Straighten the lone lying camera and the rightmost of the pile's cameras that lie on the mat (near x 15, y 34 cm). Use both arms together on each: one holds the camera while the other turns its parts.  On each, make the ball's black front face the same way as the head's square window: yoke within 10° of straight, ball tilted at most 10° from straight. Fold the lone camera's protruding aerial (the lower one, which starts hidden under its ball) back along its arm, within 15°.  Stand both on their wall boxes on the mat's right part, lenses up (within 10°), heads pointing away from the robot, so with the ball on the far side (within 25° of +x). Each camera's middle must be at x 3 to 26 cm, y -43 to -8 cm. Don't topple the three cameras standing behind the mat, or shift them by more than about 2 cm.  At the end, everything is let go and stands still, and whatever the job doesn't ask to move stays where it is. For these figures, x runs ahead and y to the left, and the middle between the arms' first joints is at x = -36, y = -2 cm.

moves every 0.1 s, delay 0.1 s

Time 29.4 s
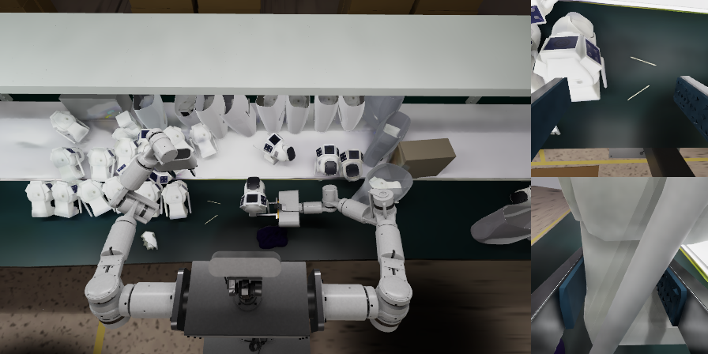C561 R501822388402516506504488599040e616762349 L412784410503600509599496509076e376743361

R555516515495511507490 L456517511497496504500
R543519512494512507490 L473518507498498503500
R533521509494512506490 L486517504
R520520505496508505490 L494510502e504510499
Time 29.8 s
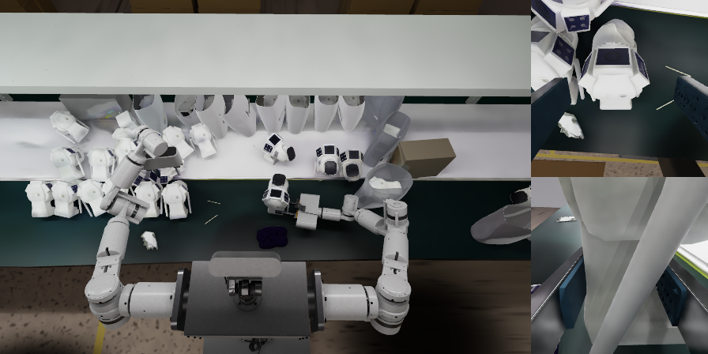C561 R519828393403509521520496598040e625769342 L400790414499600507599500513076e370744359

R512519503497506503490 L498503501e507507500
R505515501499503502490
R502512500
R500509499
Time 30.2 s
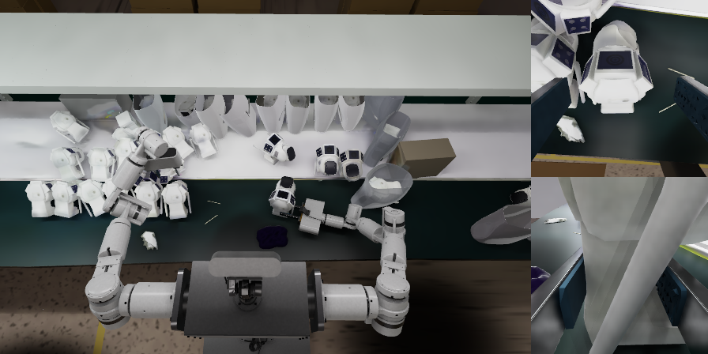C561 R524836393404506527527501596040e623776337 L399792415499600507599500513076e371746359

R500508499
R499507499
R499507499
R500504499 Le505503501
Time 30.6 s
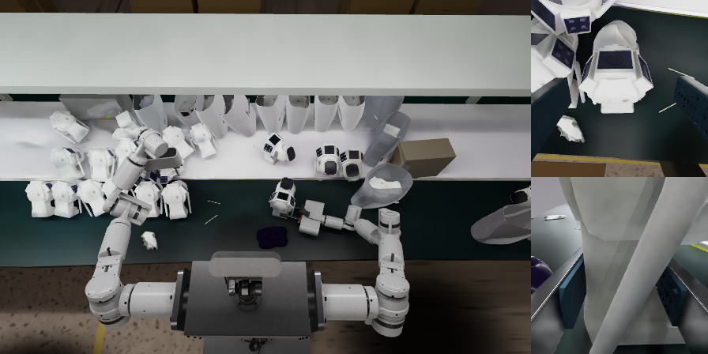C561 R523839393404505527527500596040e620779337 L399792415499600507599500513076e372746359

Le505503501
hold
hold
hold
